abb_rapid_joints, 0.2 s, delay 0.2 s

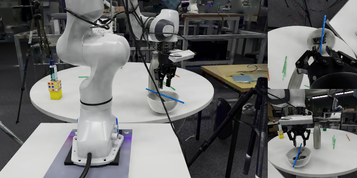R joints -23 -8 -22 -155 -3 146 -83, 289 -280 130, 1 0 -100, -65 76 0, 48. Camera -728 -139 478, 94 1 -34, 1 -100 0
MoveAbsJ [-23.0,-8.0,-22.1,-154.8,-2.8,146.3,-83.0], vmax, fine, tool0;
g_MoveTo 48.1;

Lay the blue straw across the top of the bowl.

MoveAbsJ [-24.7,-19.6,-20.7,-153.1,-8.3,133.5,-78.0], vmax, fine, tool0;
g_MoveTo 87.3;
